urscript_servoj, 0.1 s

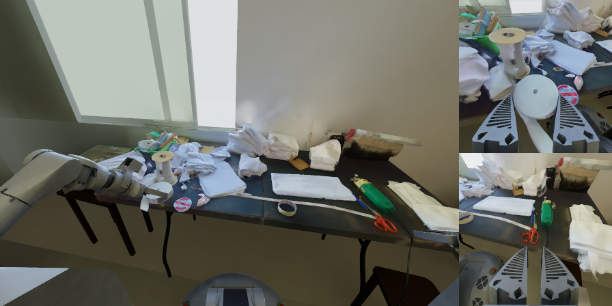R joints -118 -41 55 -100 16 -47 54, 145 -645 83, 71 5 -70, 7 -100 0, 37. L joints 79 55 -3 -107 -43 65 -19, 351 361 84, 62 -24 -75, -35 -94 0, 113. Base. Camera -239 25 592, 89 0 -46, 0 -100 0
servoj([-2.0558, -0.7101, 0.9524, -1.7478, 0.2831, -0.8164, 0.9340]) # right
rq_move(177) # right
servoj([1.3756, 0.9560, -0.0582, -1.8607, -0.7485, 1.1301, -0.3356]) # left
rq_move(15) # left
set_base([0.000, 0.000, 0.0000])

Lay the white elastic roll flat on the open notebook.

rq_move(178) # right
servoj([1.3756, 0.9711, -0.0526, -1.8607, -0.7675, 1.1218, -0.3223]) # left
rq_move(27) # left
set_base([0.000, 0.000, -0.0003])
